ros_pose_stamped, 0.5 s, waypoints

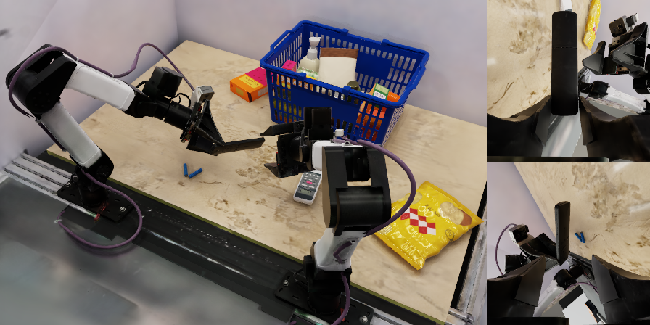R 250 -48 134, 46 68 -57, -43 -39 -81, 70. L 219 81 117, 31 -85 -42, 2 -44 90, 38. Camera -598 -443 950, 65 35 -68, 48 -88 0
right_pose: {position: {x: 0.2498, y: -0.0476, z: 0.1343}, orientation: {x: -0.827, y: 0.318, z: -0.106, w: 0.452}}
right_gripper: {position: 0.0699}
left_pose: {position: {x: 0.2189, y: 0.0806, z: 0.1174}, orientation: {x: 0.838, y: 0.093, z: 0.128, w: 0.522}}
left_gripper: {position: 0.0384}

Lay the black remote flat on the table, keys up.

right_pose: {position: {x: 0.2864, y: 0.0066, z: 0.1638}, orientation: {x: -0.687, y: 0.261, z: -0.166, w: 0.657}}
right_gripper: {position: 0.0697}
left_pose: {position: {x: 0.2486, y: 0.0775, z: 0.1622}, orientation: {x: 0.716, y: 0.175, z: 0.073, w: 0.672}}
left_gripper: {position: 0.0000}
